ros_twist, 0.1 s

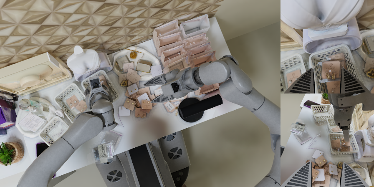R 509 -133 234, 11 63 -77, 98 4 18, 63. L 618 76 115, 44 8 -90, -7 -99 -12, 57. Camera 388 -42 1386, 11 -4 -99, -35 -94 0

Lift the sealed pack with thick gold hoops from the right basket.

right_twist: {linear: {x: 0.000, y: 0.000, z: 0.000}, angular: {x: 0.00, y: 0.00, z: 0.00}}
right_gripper: {position: 0.062}
left_twist: {linear: {x: -0.004, y: -0.003, z: -0.022}, angular: {x: 0.00, y: 0.00, z: 0.00}}
left_gripper: {position: 0.056}
